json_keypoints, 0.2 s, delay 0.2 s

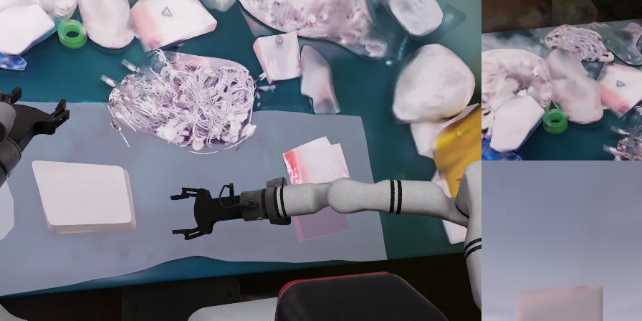R 239 88 108, 0 82 -58, -100 -2 -2, 63. L 419 328 225, 78 -21 -60, -26 -97 0, 64. Camera 153 197 858, 24 -30 -92, -8 -95 29
{"right": {"points": [239.2, -10.6, 177.1, 280.7, 88.2, 109.0, 197.5, 86.9, 107.2]}, "left": {"points": [326.0, 352.5, 296.7, 408.4, 287.2, 225.1, 430.2, 368.6, 225.4]}}

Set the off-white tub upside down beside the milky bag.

{"right": {"points": [236.7, -11.4, 175.6, 277.6, 87.0, 106.4, 193.5, 85.5, 105.6]}}
